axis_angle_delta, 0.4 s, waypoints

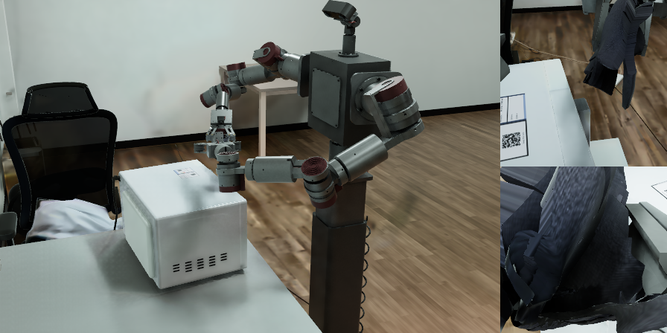R 358 -176 319, 31 85 -42, 94 -34 0, 36. L 413 -47 377, -18 -96 -21, -98 19 -1, 81. Camera 941 1739 977, -32 -88 -34, -94 34 0

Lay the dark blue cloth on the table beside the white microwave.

right position: 0.0 0.0 0.0; rotation: 0.64 -0.38 -0.66 0.6; gripper: 0.0
left position: -0.1 0.4 -0.6; rotation: 0.90 0.29 -0.33 1.7; gripper: 8.3
